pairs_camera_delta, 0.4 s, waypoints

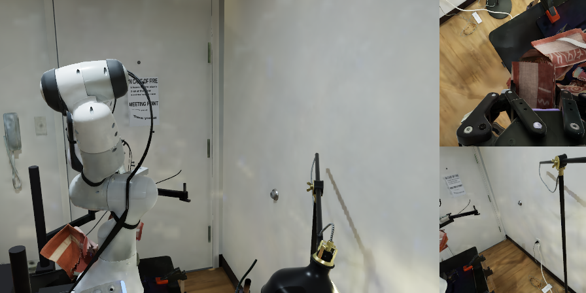R -343 269 1581, 22 97 10, -30 17 -94, 54. Camera 850, 0 -96 -26

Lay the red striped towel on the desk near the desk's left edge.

position x=-11 y=+33 z=+11 rotation rx=-4.2 ry=-0.4 rz=+6.0 grip=-41
